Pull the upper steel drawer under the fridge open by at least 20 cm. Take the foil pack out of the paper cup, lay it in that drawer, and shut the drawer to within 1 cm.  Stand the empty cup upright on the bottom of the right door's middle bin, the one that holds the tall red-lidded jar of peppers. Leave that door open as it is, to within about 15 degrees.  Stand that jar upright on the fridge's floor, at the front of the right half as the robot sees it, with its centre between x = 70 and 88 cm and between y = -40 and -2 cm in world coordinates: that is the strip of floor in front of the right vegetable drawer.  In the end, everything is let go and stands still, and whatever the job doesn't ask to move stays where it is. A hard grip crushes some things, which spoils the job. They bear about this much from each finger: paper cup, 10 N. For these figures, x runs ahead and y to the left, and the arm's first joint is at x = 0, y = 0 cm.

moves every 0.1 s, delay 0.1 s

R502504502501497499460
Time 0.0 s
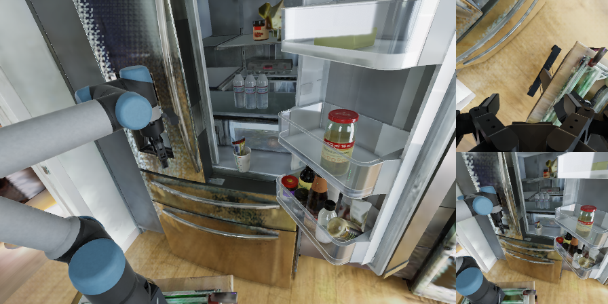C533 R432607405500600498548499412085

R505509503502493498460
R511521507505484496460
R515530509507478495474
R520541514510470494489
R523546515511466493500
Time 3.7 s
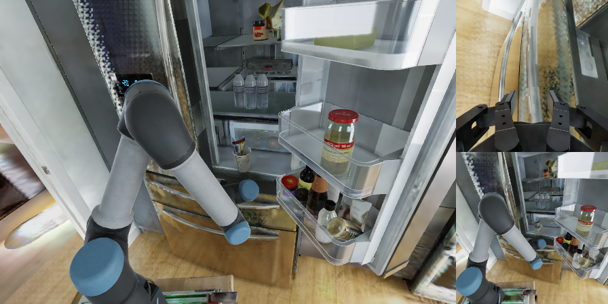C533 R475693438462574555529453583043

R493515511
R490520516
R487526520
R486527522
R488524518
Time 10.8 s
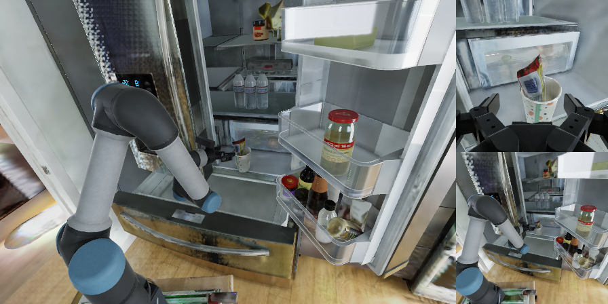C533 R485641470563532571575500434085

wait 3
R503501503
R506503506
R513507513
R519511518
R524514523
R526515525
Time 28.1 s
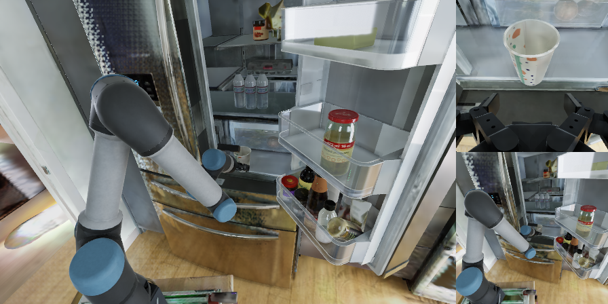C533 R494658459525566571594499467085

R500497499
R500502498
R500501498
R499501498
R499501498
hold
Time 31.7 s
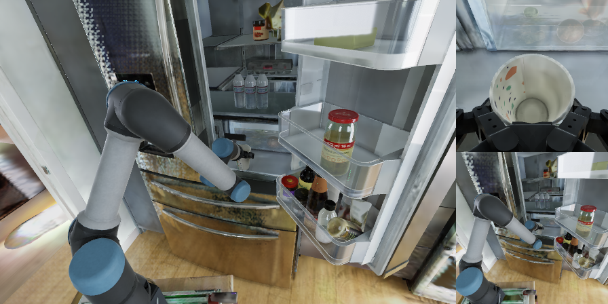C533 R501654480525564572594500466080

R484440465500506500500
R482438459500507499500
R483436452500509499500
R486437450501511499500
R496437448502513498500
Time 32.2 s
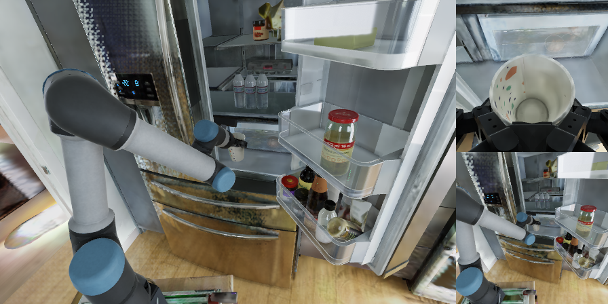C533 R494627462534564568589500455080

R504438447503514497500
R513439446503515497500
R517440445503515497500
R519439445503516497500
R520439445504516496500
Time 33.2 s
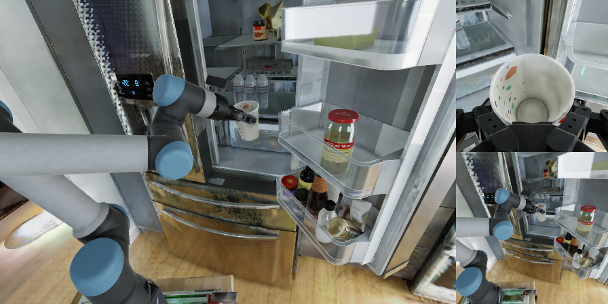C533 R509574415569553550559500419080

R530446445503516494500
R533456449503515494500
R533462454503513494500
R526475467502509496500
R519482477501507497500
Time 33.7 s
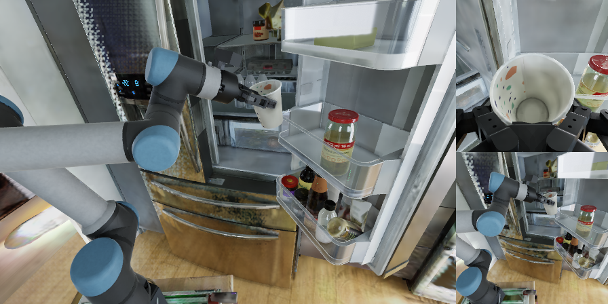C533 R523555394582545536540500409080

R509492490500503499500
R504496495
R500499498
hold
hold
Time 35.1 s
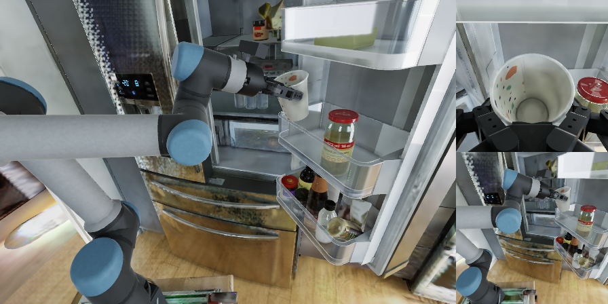C533 R542553398585540534538500407080

R538520515500500499500
R525533510499500503500
R519540508498500505500
R516543508497500509500
R519543509495500512500
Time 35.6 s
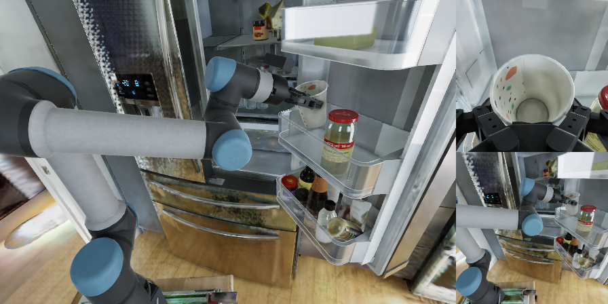C533 R555568403582546533537500407080

R522537510494500515500
R524533510494500516500
R521527509495500513500
R516524507497500510500
R509519505498500505500
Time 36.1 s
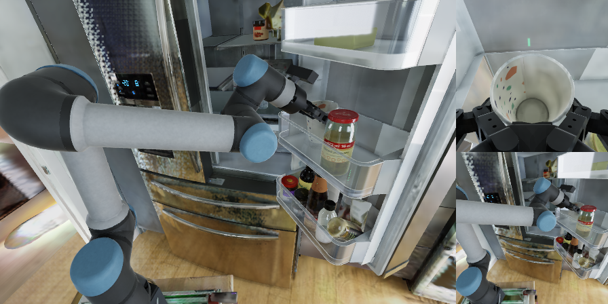C533 R563580406572563529537500407080

R505515503
R502510502
R501508502
R501505502500499500505
R500505501500499500505
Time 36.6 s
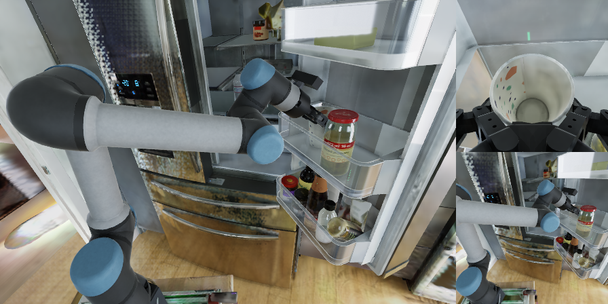C533 R565584407571564528537500407080

R500504501
R500504501
R500503501
R500502501
hold
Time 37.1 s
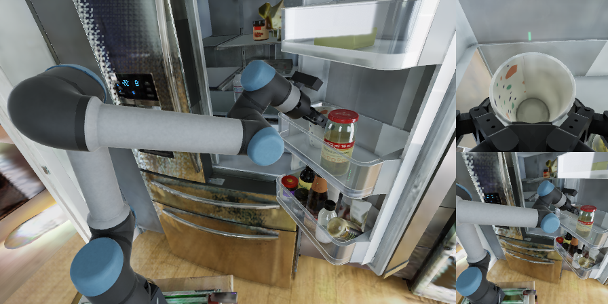C533 R565585407571564529538500407085

hold
R497500499
R495499498
R488495496
R484491494
R475483490501501498500
R470477487502501496500
R461469482503500491500
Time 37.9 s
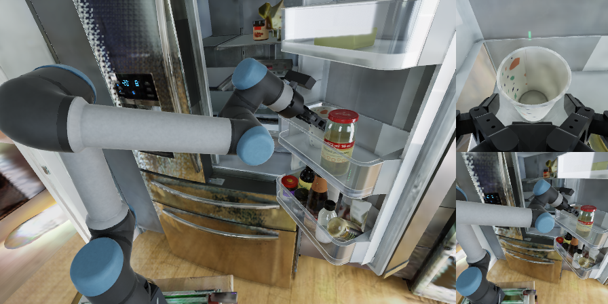C533 R557580404572563529537500407085

R457464478504500488500
R456465468506500483500
R459469460508500480500
R474480447508500479500
R486486440507500481500
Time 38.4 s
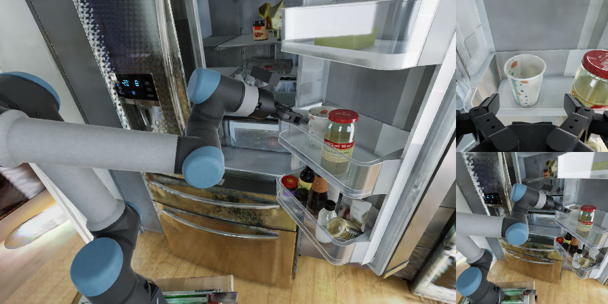C533 R539567389585540535538500407085

R503495438505500485500
R510499441504500488500
R512502457503500492500
R508502469502500494500
R503501487
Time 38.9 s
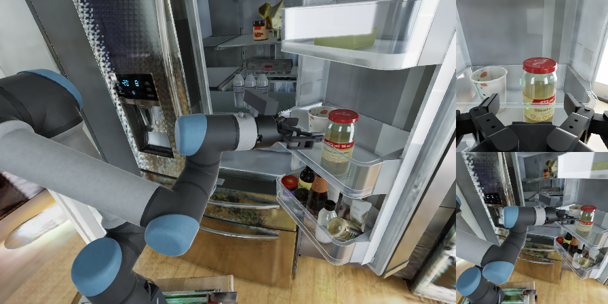C533 R543566366591521537538500407085

R502501493
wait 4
R503500501
R506501502
R515504506
R521505508
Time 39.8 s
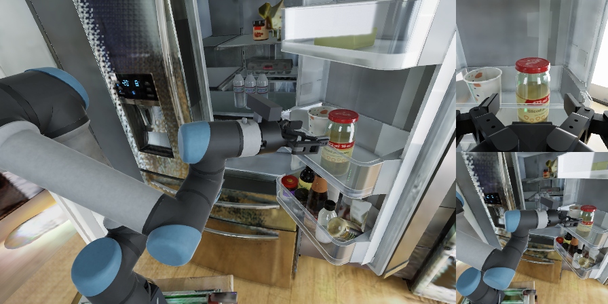C533 R545568366591521537537500407085

R528506511
R530506511
R532506512
R531505512
R526504511
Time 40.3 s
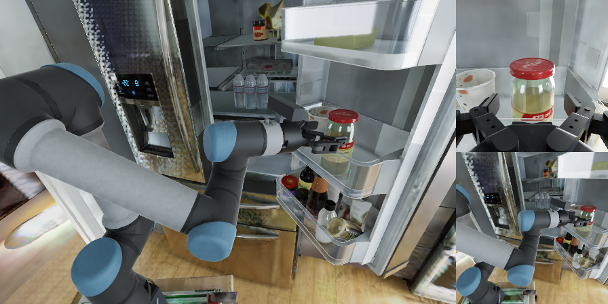C533 R558571371591521537537500407085

R522503509
R515502506
R510500504
R505499503500500500460
R503498502500500500460
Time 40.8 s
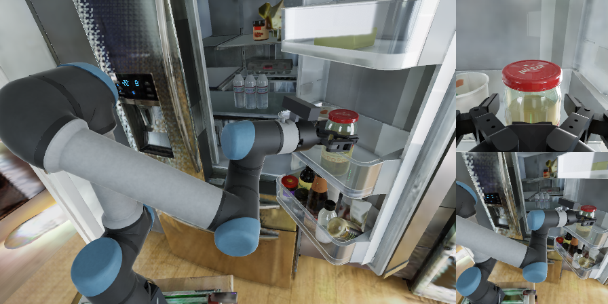C533 R565573374591521537537500407083

R501498501500500500460
R500499501500500500460
R500499501500500500460
R500499501500500500460
R501495500
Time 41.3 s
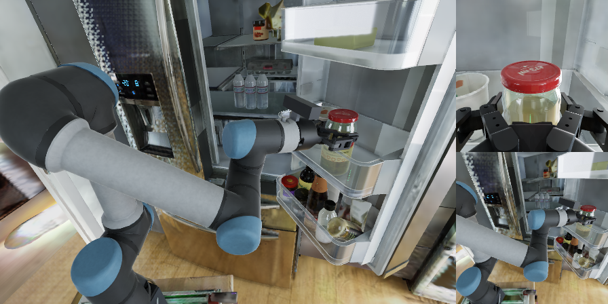C533 R565572374591521536537500407069

R502491501
R503480501
R503471502
R502455501
R501447502
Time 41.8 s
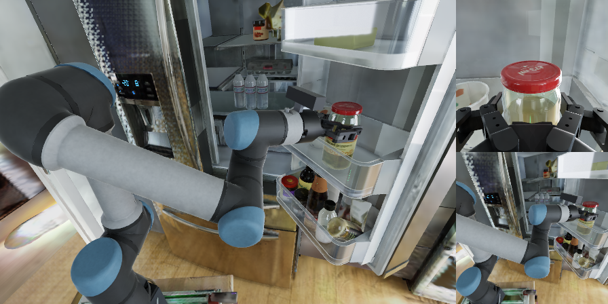C533 R567565374590522537537500407069

R500445501
R499450501
R498462500
R498471500
R498485500
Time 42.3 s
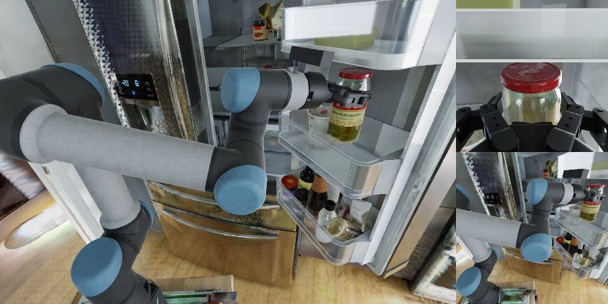C533 R567546374590522537537500407069

R498490500
R498495500
R498495500
R498495500
R498495500
R499496500
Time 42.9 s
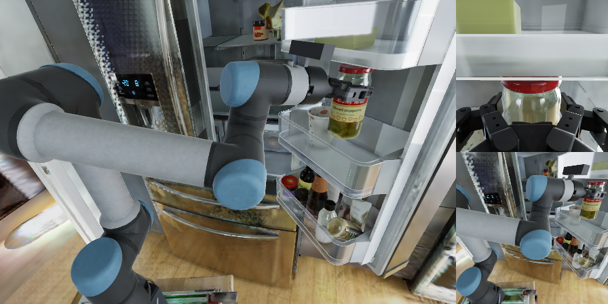C533 R567545374591522537537500407069

R499497500
hold
hold
hold
hold
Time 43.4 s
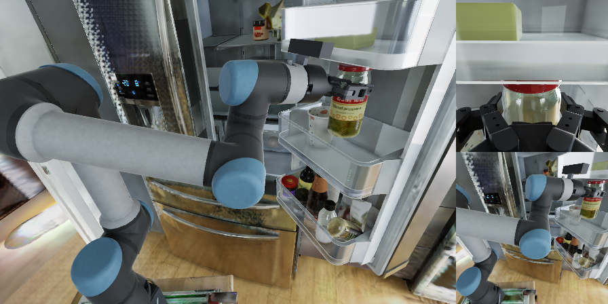C533 R567544374591521537537500407069

R494500498
R488500497
R473500492
R463501489
R448502483
R441503482
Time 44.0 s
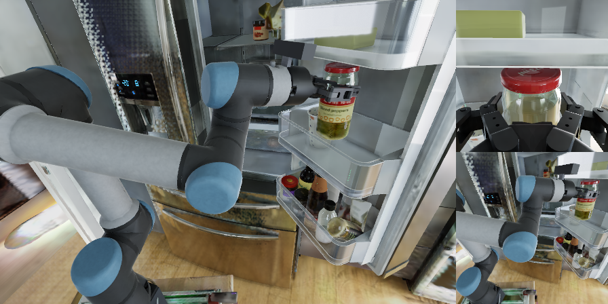C533 R554544371591521537537500407069

R439507488500499500490
R443510496500498500490
R452520515500495501490
R458526529500493501490
R466535548500489501490
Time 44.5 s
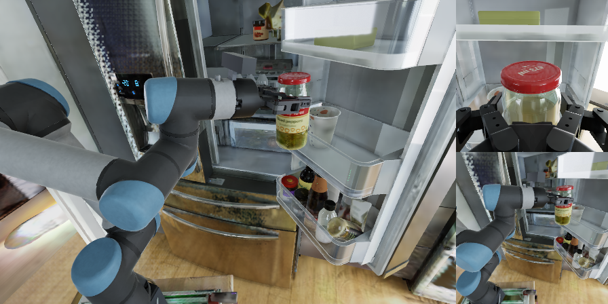C533 R530548372589520541542499409069

R469538556500488501490
R472541563500487501490
R472542563500488501490
R472543563500487501490
R472543562500487501490
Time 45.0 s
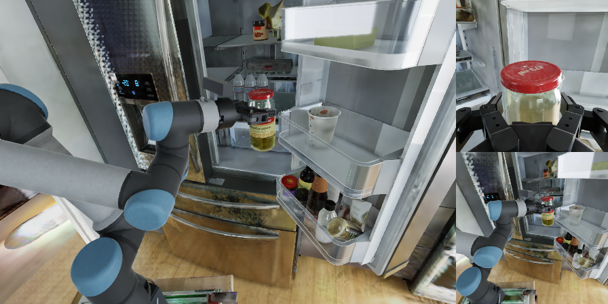C533 R516564398580520557558499419069

R474544562500488501490
R476545562500488501490
R483548561500489502490
R489550560500490502490
R498553559500491502490
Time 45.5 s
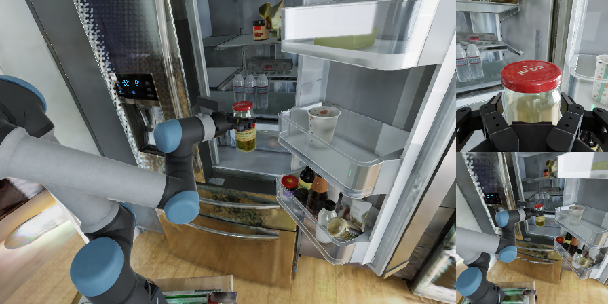C533 R506583425568520570572500431069

R503555558500492501490
R507556558500492501490
R507556558500493500490
R508555558499492500490
R507556557499493500490
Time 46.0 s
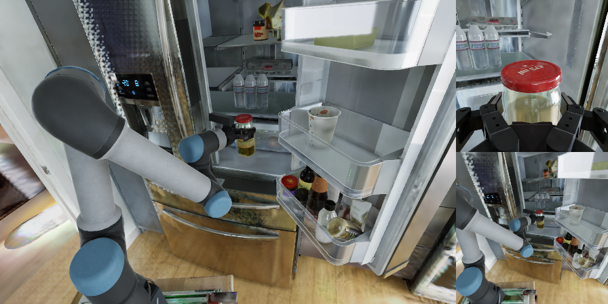C533 R508608454558520579581499441069

R508556557499492501490
R507556557500493501490
R509553555500493501490
R509551553500494501490
R512547548499496501490
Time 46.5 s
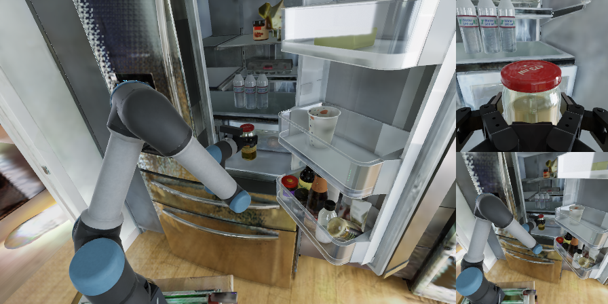C533 R511629477550520584586500449069

R513543544
R514538538
R513535533
R510530524
R507527517
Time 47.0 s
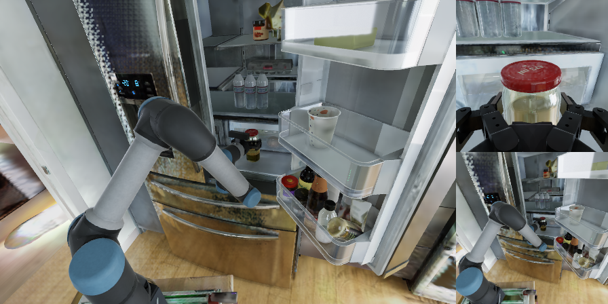C533 R517644493549520585587500450069

R503522509
R501518505
R499512501
R500509501
R499507500500499500516
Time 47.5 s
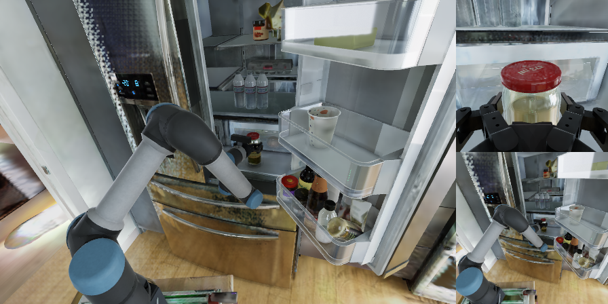C533 R518649496549521585587500450069

R499507500500499500516
R499506500500500500516
R500505500499500501511
R500506500
R499505499
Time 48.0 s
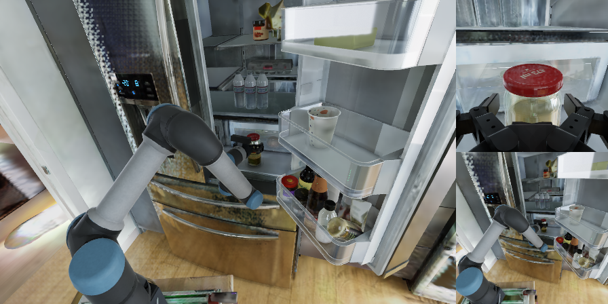C533 R518650496548521585587500451085

R500503499
R500503499
hold
hold
hold
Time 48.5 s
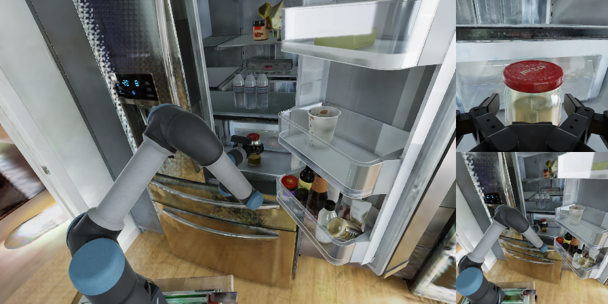C533 R518650496548521585587500451085

R498500496
R496499493
R490495483
R485491475
R477487461
R472484453
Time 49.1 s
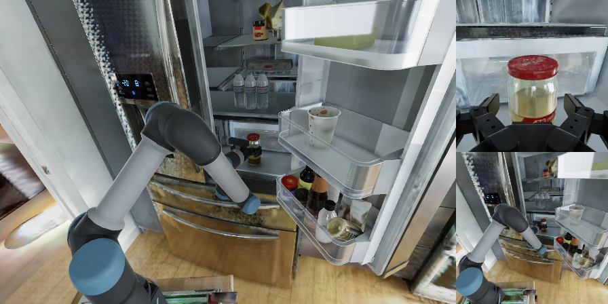C533 R513650487548522585587500451085

R471483451
R474483455
R481487467
R487489477
R494493490
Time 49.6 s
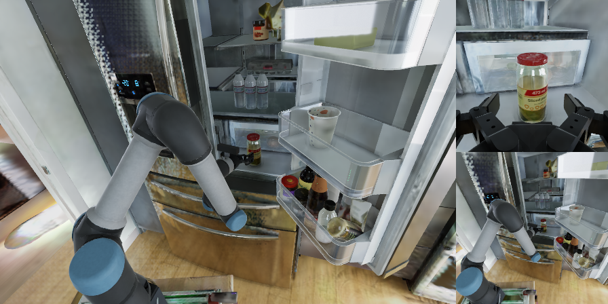C533 R503645469548522585587500451085

R498494496
R500496500
R500496500
R500496500
R500496500
R500498500
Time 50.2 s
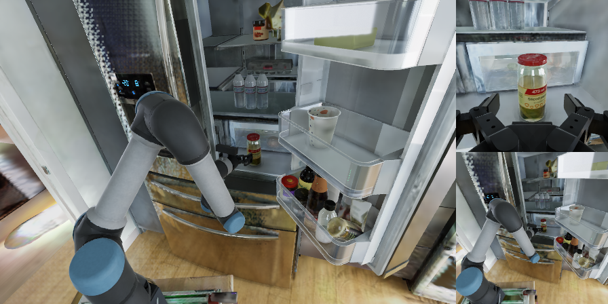C533 R502644468548521585587500451085

hold
hold
hold
hold
hold
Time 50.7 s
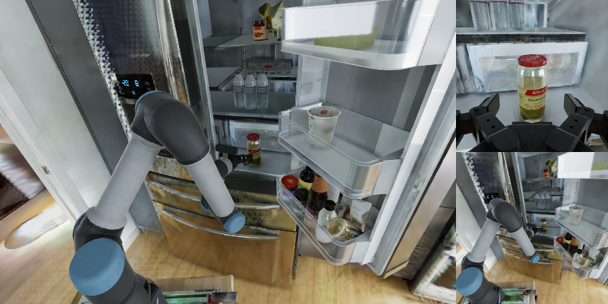C533 R502644468548521585587500451085

hold
hold
hold
hold
hold
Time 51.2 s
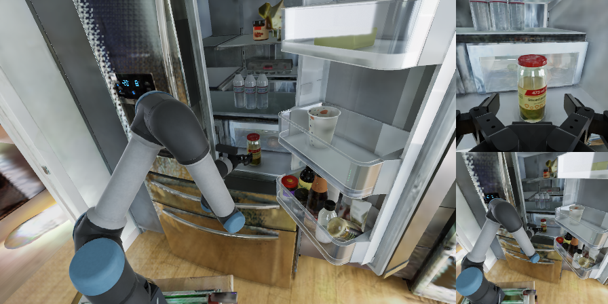C533 R502644468548521585587500451085

hold
hold
hold
hold
hold
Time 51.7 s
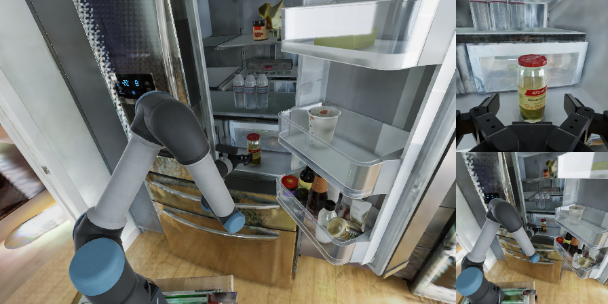C533 R502644468548521585587500451085

done
